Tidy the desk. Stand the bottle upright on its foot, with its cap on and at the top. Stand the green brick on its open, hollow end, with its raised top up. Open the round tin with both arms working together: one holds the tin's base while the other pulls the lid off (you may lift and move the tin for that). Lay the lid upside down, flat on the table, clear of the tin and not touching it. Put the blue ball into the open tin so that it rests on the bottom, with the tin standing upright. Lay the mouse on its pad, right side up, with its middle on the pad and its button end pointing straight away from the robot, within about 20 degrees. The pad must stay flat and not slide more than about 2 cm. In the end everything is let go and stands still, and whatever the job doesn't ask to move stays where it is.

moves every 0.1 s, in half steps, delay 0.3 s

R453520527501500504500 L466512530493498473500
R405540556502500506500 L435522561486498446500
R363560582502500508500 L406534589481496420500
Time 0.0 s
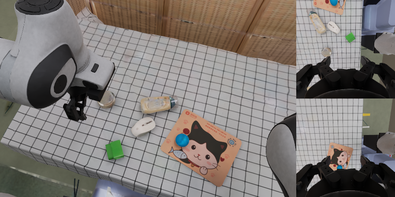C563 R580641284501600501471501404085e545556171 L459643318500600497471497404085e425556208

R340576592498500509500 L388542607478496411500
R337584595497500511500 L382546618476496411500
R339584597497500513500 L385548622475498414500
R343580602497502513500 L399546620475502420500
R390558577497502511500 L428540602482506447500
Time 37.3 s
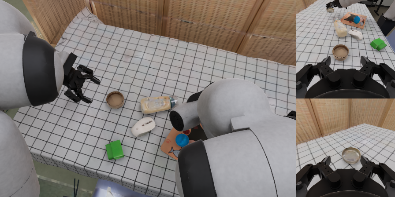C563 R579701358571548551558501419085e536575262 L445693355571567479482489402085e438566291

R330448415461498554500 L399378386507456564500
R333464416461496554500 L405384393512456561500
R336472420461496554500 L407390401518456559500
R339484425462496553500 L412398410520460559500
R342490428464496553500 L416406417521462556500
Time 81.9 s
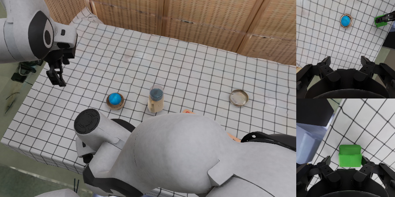C563 R470711300510600501471502596085e529566249 L427663356501600497506497400085e439548251

R490512509
R495510505
R499504502
hold
hold
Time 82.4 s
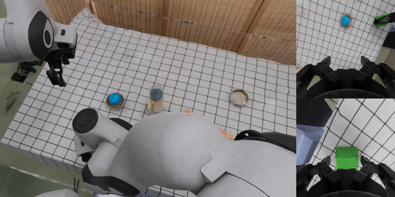C563 R468712301509600502471501596085e528568250 L427663356501600497506497400085e439548251

R502496499
R501496498
R501496498
R501496498
R501496498
R501496498
R501496498
R501496498
R501496498
R501496498
R501496498
R501498498
R503498497
R503500497
R503500497
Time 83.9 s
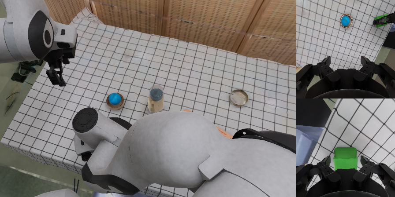C563 R468712302509600502471501596085e528568250 L427663356501600497506497400085e439548251

R503500497500500500460
R503500497500500500460
R503500497500500500460
R502500499500500500460
R500500500500500500460
R500500500500500500460
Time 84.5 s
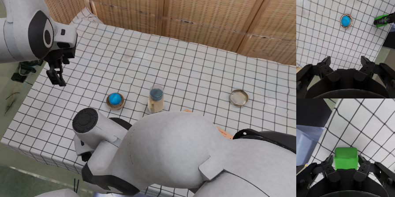C563 R468712302509600502471501596066e528568250 L427663356501600497506497400085e439548251

R500500500500500500460
R500500500500500500460
hold
hold
hold
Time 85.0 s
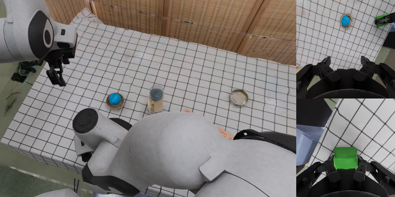C563 R468712302509600502470501596058e528567250 L427663356501600497506497400085e439548251

hold
R502464501501514502490
R506428500501526502490
R514396496501554504490
R522378490501578504490
R531376484501602504490
R536382478502618506490
R536394474500626506490
R539404475498630507490
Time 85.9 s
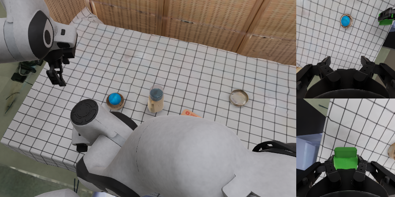C563 R468700303507600502499498600058e532562243 L427663356501600497506497400085e439548251

R539414475495632505490
R537422478493632506490
R536430478493632504490
R534438479491634505490
R532446479488634503490
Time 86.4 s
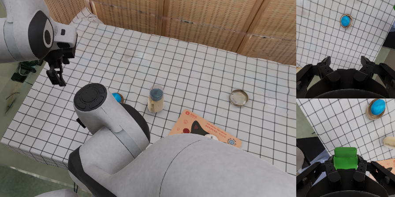C563 R474681302503600500572498570058e539553229 L427663356501600497506497400085e439548251

R530450480486632504490
R527458478486632504490
R527464478485632504490
R527470478482632503490
R527476478478632502490
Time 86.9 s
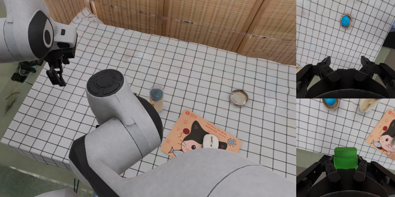C563 R480670300500600496600500491058e543550219 L427663356501600497506497400085e439548251

R525482479475630500490
R523488479473630501490
R522496480469628500490
R520500480467628499490
R520508480462626496490
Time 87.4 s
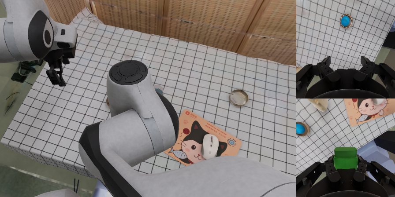C563 R486667298494599490558495419058e546549215 L427663356501600497506497400085e439548251

R518512481458624497490
R516518481453620494490
R514526484448618493490
R511534487440614493490
R508542490434614495490
